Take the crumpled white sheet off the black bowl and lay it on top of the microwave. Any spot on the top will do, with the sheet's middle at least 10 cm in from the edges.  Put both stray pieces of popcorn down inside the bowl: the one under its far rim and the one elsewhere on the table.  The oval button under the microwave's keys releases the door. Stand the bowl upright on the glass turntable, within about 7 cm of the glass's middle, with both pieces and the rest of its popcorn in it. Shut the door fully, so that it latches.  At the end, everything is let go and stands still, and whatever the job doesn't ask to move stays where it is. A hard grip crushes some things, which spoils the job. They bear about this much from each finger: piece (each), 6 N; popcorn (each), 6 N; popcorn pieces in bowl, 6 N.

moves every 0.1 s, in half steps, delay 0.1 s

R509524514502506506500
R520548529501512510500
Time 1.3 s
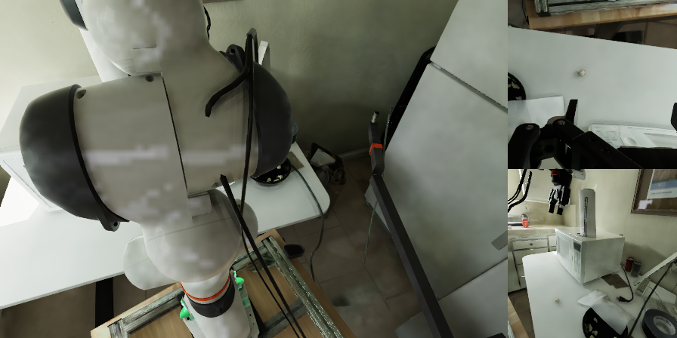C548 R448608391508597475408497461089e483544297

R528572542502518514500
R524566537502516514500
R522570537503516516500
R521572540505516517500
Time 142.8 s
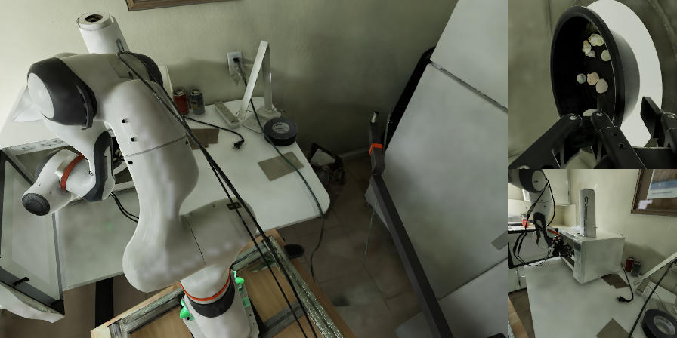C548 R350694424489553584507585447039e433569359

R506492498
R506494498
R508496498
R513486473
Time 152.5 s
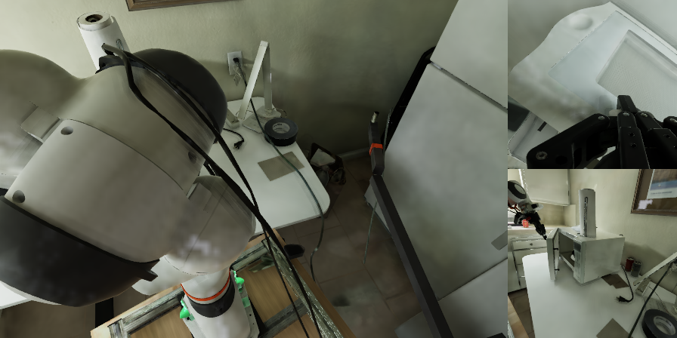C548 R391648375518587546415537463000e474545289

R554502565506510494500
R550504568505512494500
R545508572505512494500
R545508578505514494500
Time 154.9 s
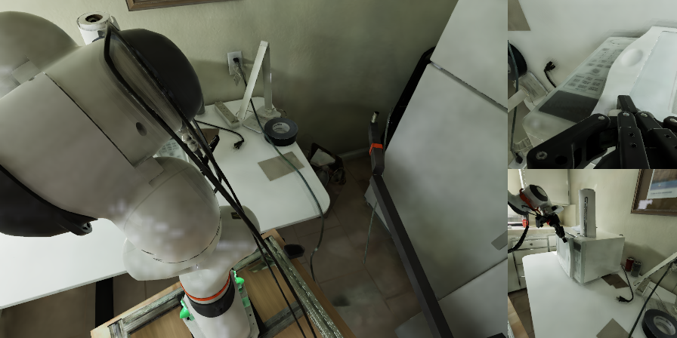C548 R409648405534582545412545484000e464543299

R497500505
R497500503
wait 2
R495500510
R493500519
R489500526
R487500531
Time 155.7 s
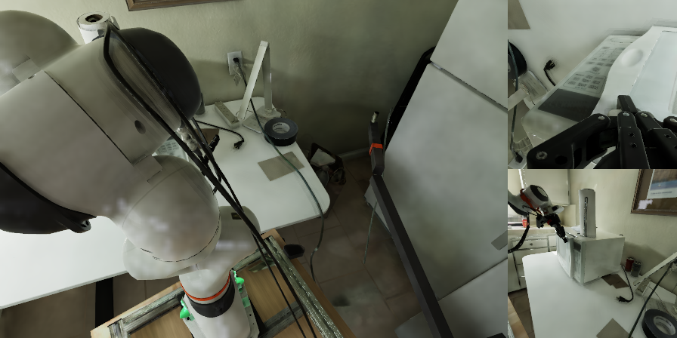C548 R409648406534582546412545484000e463543300

R488500529
R488500529
R488500529
R487500527
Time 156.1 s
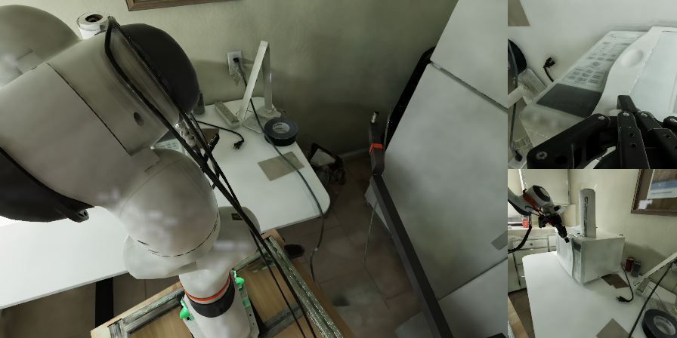C548 R408648409534582546412545484000e463542302

R487500527
R487500525
R487500525
R488496523
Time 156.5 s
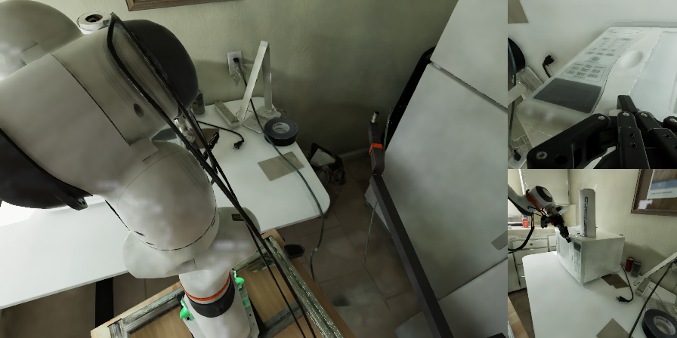C548 R408648411534582545412545484000e462542305

R488496523
R488494523
R488494523
R488494523
R488494523
R488494523
R488494523
R488494523
R488494523
R488494523
R488494523
R488494523
R498490494
R508488466
R514486456
R520456431501498502540
R534426408500500500540
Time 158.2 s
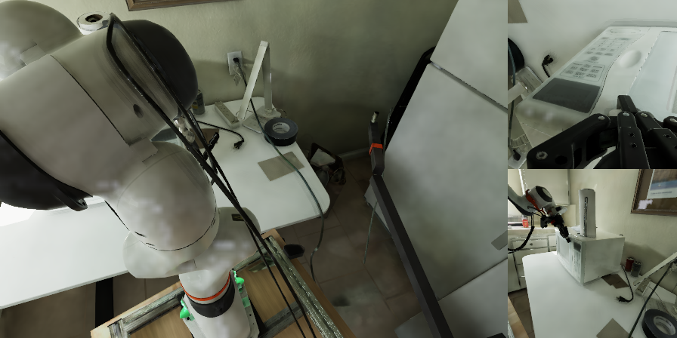C548 R407648411534582546412545484000e462542305

R543396395499500498540
R553374389499500496540
R549406409499498496540
R543446430497498497540
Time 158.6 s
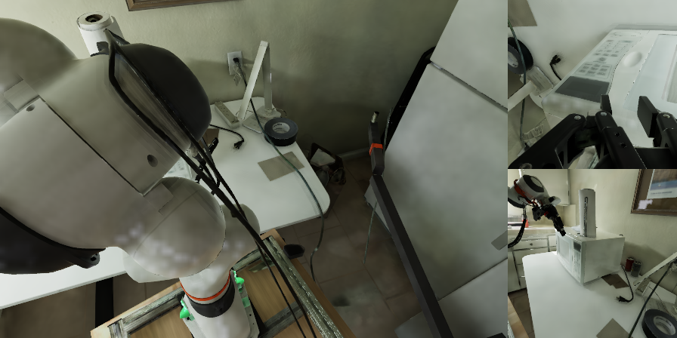C548 R408634402533582547412544485038e468544291

R536486449492498496540
R531508459491500497536
R527514464489500497527
R523512466489500497517
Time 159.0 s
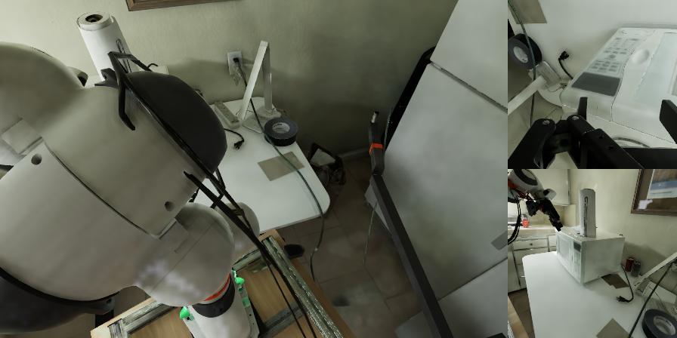C548 R411629398533580549412545486077e472547283

R518504469491500499507
R512498477
R506496486
R505496494
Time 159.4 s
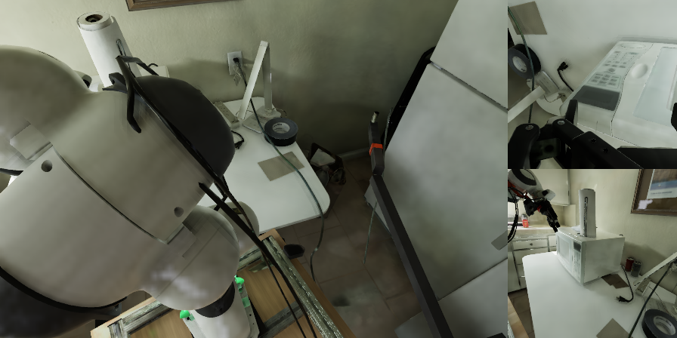C548 R413630394534582545412545484089e473547282

hold
hold
R499502503
R497502503
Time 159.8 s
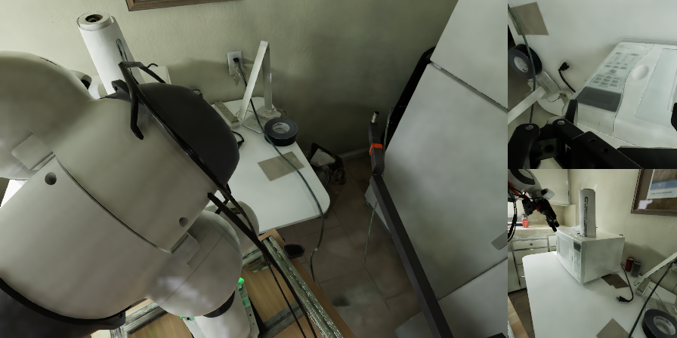C548 R414630394534582546412545484089e474548281

R497502503
R497502503
R497502503
R497502503
R497502503
R497502503
R497502503
R497500503
R497498503
R497498503
R497496503
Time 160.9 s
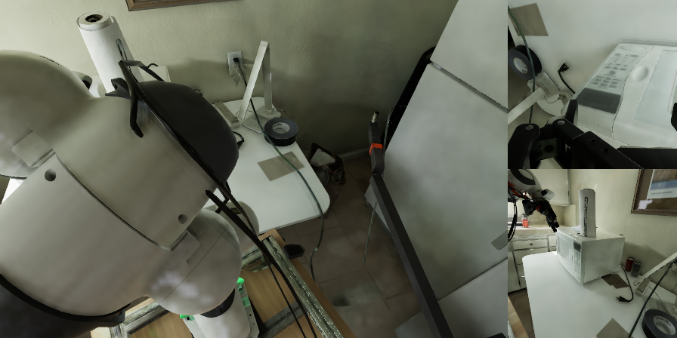C548 R414630394534582545412545484089e474547281

R497498503
R497498503
hold
hold
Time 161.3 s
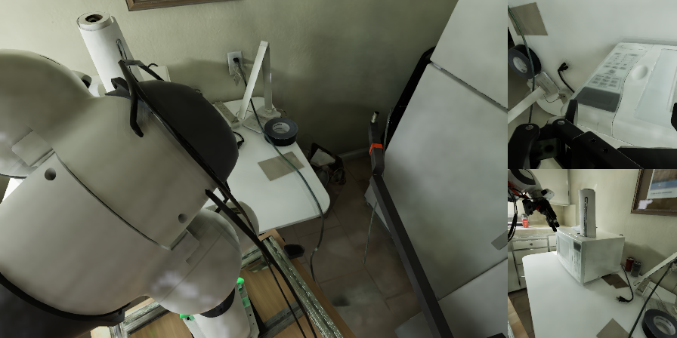C548 R413630394534582545412545484089e474547281

hold
hold
hold
hold
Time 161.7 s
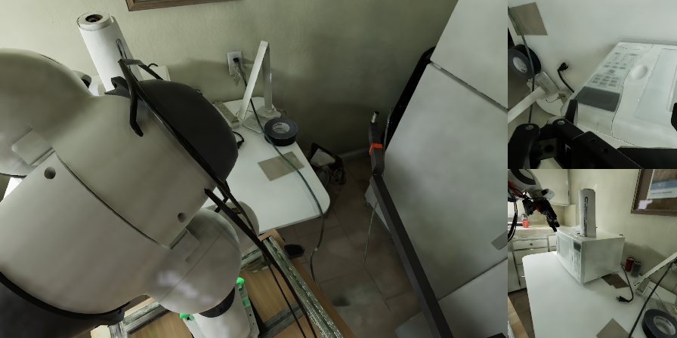C548 R413630394534583545412545484089e474547281

done
